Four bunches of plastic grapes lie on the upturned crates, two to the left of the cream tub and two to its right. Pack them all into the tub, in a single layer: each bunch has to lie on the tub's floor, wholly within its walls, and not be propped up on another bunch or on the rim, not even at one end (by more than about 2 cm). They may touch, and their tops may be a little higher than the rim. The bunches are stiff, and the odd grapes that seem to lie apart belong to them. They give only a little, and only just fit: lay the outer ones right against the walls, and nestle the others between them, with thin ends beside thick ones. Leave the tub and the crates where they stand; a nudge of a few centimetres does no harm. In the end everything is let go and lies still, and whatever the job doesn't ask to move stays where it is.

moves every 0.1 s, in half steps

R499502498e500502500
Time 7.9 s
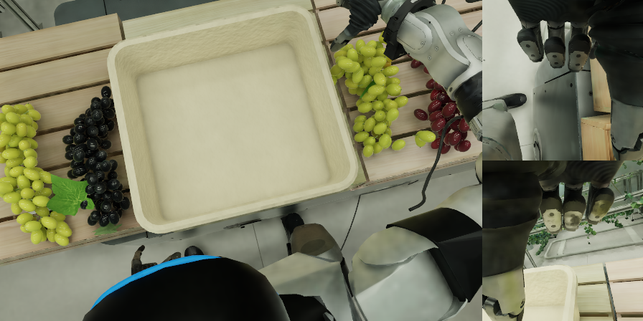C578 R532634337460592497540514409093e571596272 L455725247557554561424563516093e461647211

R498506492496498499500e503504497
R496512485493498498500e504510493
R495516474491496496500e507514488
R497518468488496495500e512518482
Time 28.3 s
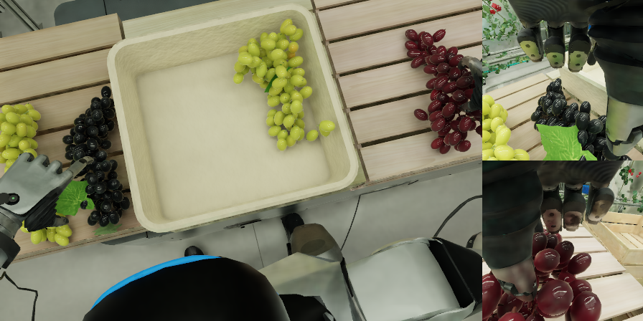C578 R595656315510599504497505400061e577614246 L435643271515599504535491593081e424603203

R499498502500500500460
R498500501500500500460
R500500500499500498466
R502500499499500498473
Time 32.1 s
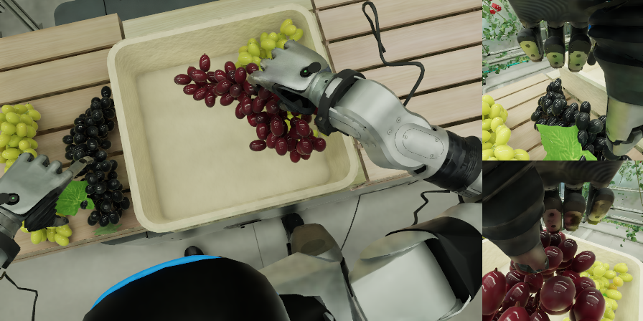C578 R510629302496600500574503432026e573606266 L435643271515599504535491593080e424603203

R497496503
R496496501
hold
hold
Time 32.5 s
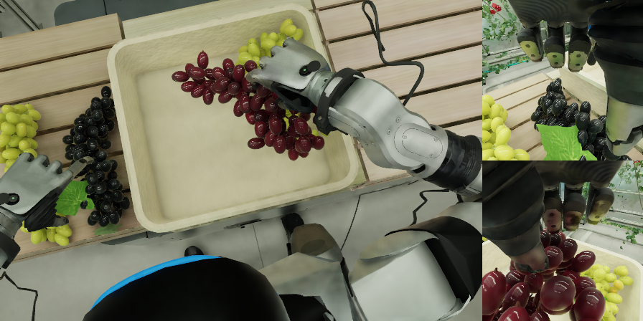C578 R509629303495600501573505432026e572607266 L435643271515599504535491593080e424603203

hold
hold
R503530495502504501490
R504560491504508505490
R501580487508518498490
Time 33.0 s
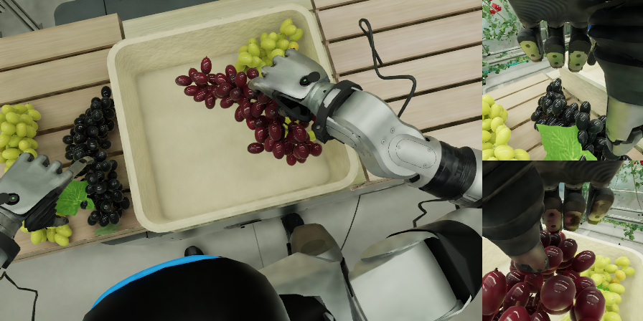C578 R510636301494600502571506429026e573610263 L435643271515599504535491593080e424603203

R492582488511524488490
R506570484513522488490
R527558478511516488490
R538542481508508491490
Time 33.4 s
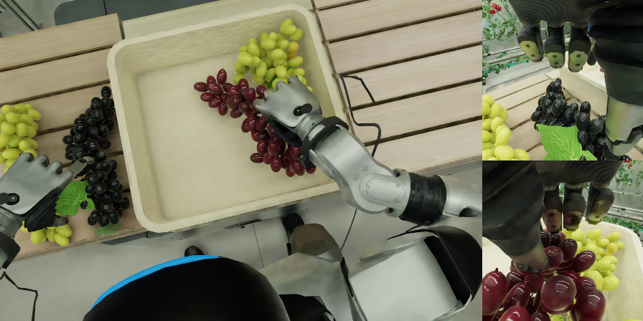C578 R513648299501600508562505421026e571617258 L435643271515599504535491593080e424603203

R528526488508504498490
R521518492e512500469
R517516493
R512514497
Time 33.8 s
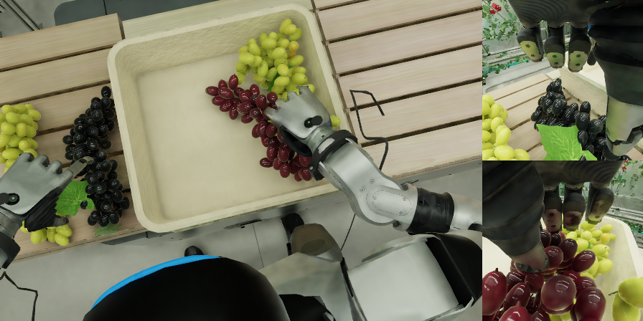C578 R516652297501599510561507421026e573617253 L435643271515599504535491593080e424603203

R510514497499500498490
R507512496
R505508494
R505506494
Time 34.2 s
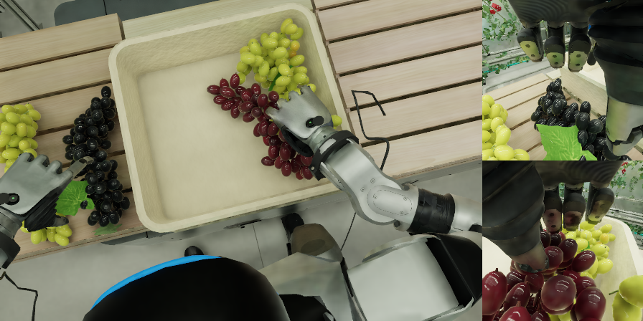C578 R517652298502599511561508421026e574616253 L435643271515599504535491593080e424603203

R504506493
R502506493
R502506493
R503506495
R503504495
hold
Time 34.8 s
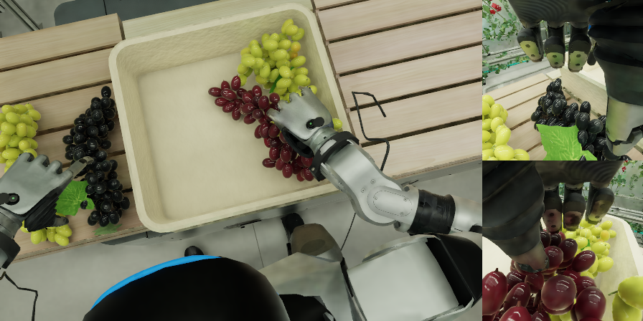C578 R517653297502599510560507421026e574616252 L435643271515599504535491593080e424603203

hold
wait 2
R500500500500500500526 L505514517
R500502500500500500526 L510528535
R500502500500500500520 L513554538
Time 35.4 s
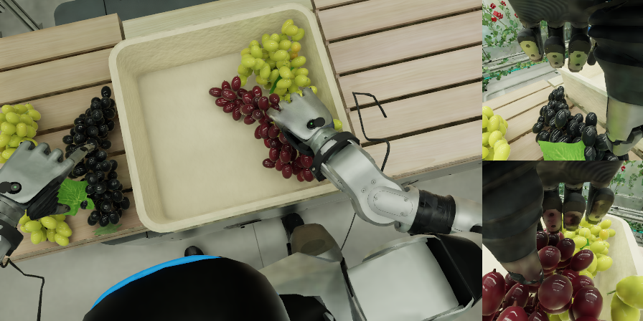C578 R518653297502599510560507420043e574616252 L436643277515599508536487593080e424607206

R500502500500500500505 L513576530494498500500
L508576521494498502500
L502572514495498504500
L502558508
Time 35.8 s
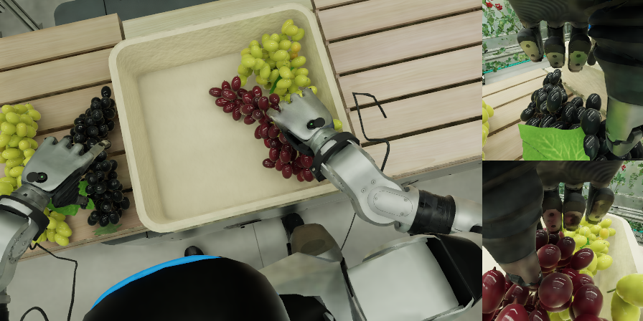C578 R518653297502600510560506420044e574616252 L438656281516599506534489593080e425617211

L501546504
R500486500 L502534501
R500472500 L502528501
R497448505497500497500 L504520501
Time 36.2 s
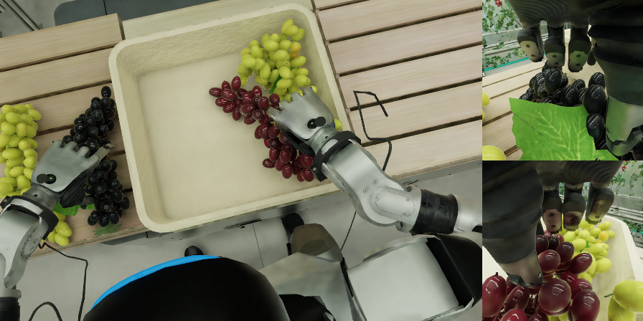C578 R518651297503600509560506420044e574615254 L437662281515599505534490594080e426620212

R494436508493500496500 L504516501
R487432514482500488500e480494560 L507508502
R486440517472502481500e464494579 L507504502
R491464511479502485500 L507500502
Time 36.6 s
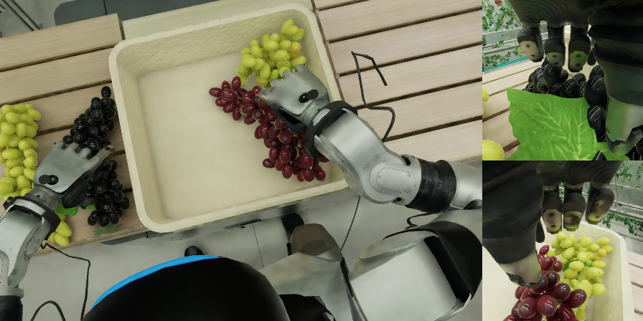C578 R514639300510600501561495421044e571614263 L437663281514599505534491594080e426621213

R505490503487502491500 L506500500
R510504499493504496500 L506500500
R505498503 L507500502
R503496503 L506500500
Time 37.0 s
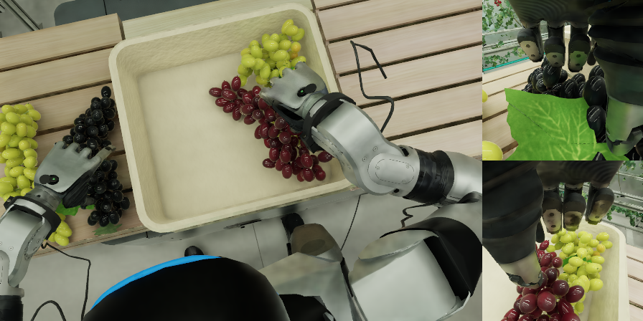C578 R515639299513599495561489421044e569613265 L438663281515599505534490594080e426621213

R502496506 L504500501
R501496504
R501498504
hold
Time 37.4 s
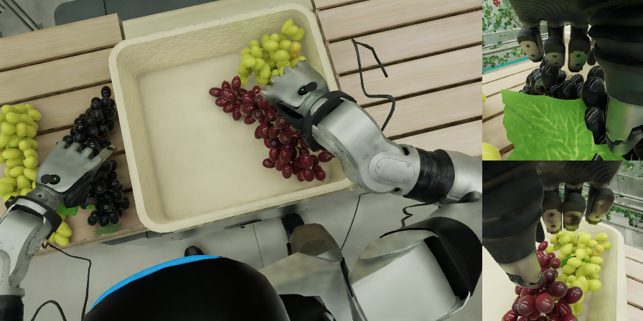C578 R515639300513599496560489421045e569613266 L438663281515599505535490593080e426621213

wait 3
L500484500
L500468500
L498444494
L494428493
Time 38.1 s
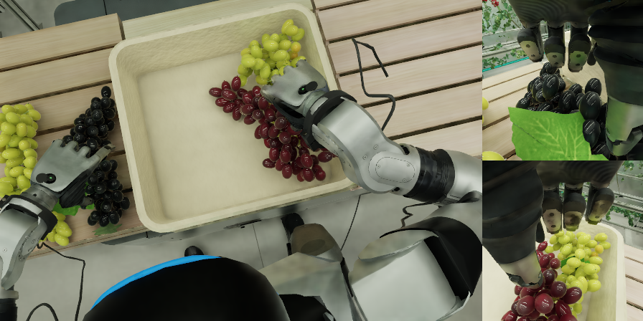C578 R515639300513599496560489421045e569613266 L438658280514599504535491593080e425618211

L492420479
L490422465
L488432460
L490440465506500498500
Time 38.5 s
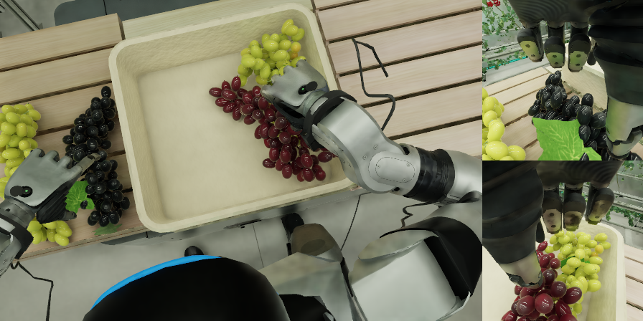C578 R515639300513599496560489421045e569613266 L436648273514599502535494594080e424607206

L494458485508500498500
L499470502508500498500
L499480513508500498500
L497492505
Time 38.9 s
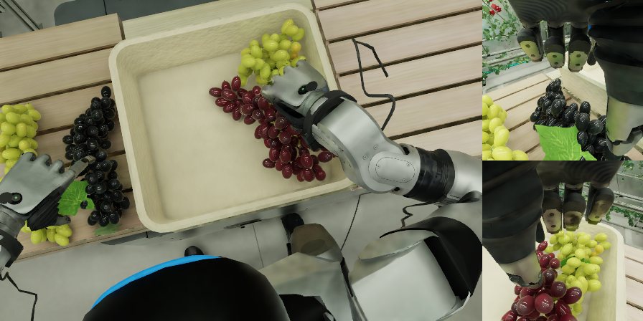C578 R515639300513599496560489421045e569613266 L436643272515599505536490593080e424602204

L496496501
L495502497
L496498501
L497496503
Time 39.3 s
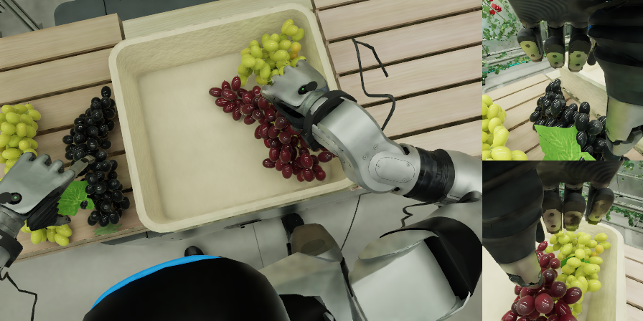C578 R515639300513599496560489421045e569613266 L436643272515599505535490593080e424602204

hold
hold
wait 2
L504514515
L509528533
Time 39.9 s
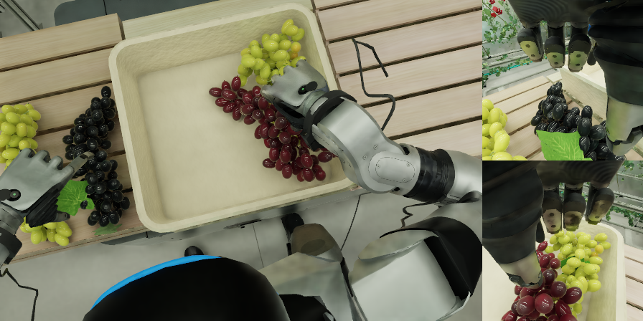C578 R515639300513599496560489421045e569613266 L436642275515599507535488593080e424604205

L511552538
L510574528492498500500
L506576519492500502500
L504570513
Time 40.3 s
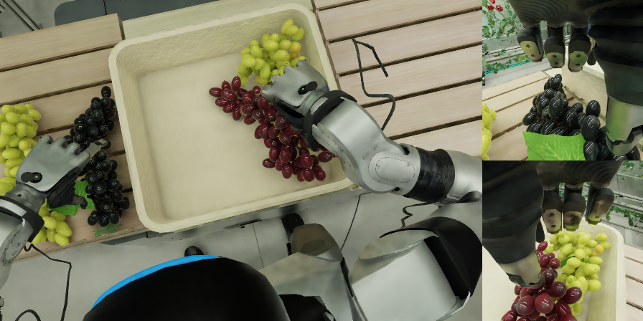C578 R515639300513599496560489421045e569613266 L438653280516599506534489593080e424615211

L500556506
L503546503
L503534503
L505526503
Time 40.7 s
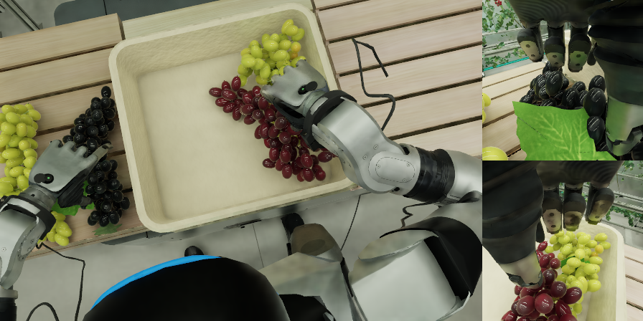C578 R515639300513599496560489421045e569613266 L437661281515599504534491594080e426619212

L507520502
L507516502
L507510502
L506504500
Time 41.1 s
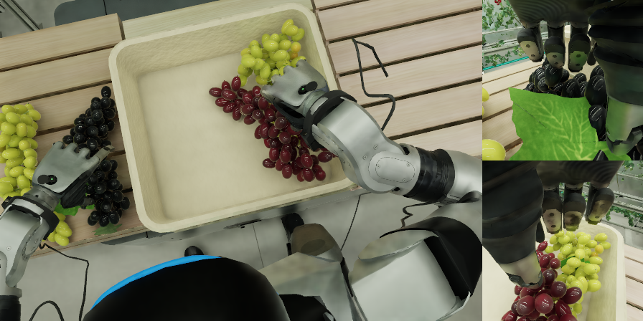C578 R515639300513599496560489421045e569613266 L437663281515599504534491594080e426620213

L509500502
L509500502
L509500502
L509500502
L509500502
L504500501
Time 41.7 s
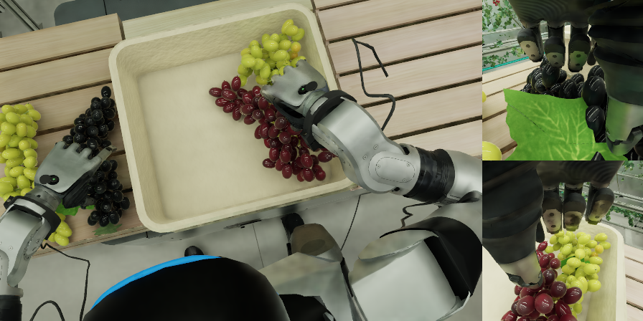C578 R515639300513599496560489421045e569613266 L438663281515599504535491593080e426620213

hold
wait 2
L501500502
L502498501
L502500499500500500460
